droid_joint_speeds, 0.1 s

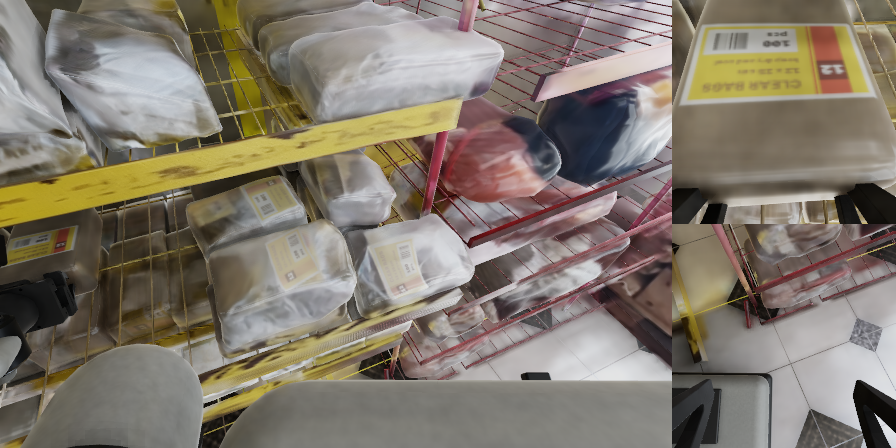R joints 59 67 5 -127 45 7 19, 236 -281 -216, 62 0 -79, 1 -100 0, 89. L joints 40 22 66 -140 39 55 -19, 349 515 59, 80 29 -52, 34 -94 -1, 61. Torso joints 644. Base. Camera 64 61 505, 69 0 -73, 0 -100 0

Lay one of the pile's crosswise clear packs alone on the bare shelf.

[0.00, 0.00, 0.00, 0.00, 0.00, 0.00, 0.00, 0.01, 0.03, 0.02, -0.09, 0.03, 0.00, -0.04, 0.00, 0.77, 0.000, 0.000, 0.000, 0.00]
